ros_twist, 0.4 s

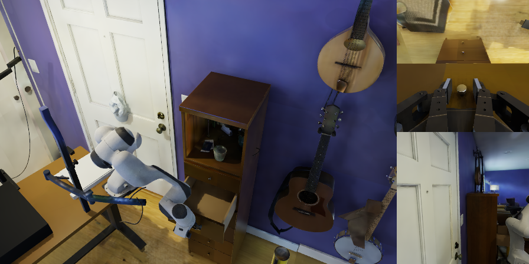R 537 10 -594, -11 38 -92, -97 -25 1, 32. Camera 1179 -681 856, -50 59 -64, 77 64 -1

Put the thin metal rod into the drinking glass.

twist: {linear: {x: 0.006, y: -0.015, z: 0.028}, angular: {x: 0.03, y: -0.06, z: 0.12}}
gripper: {position: 0.040}
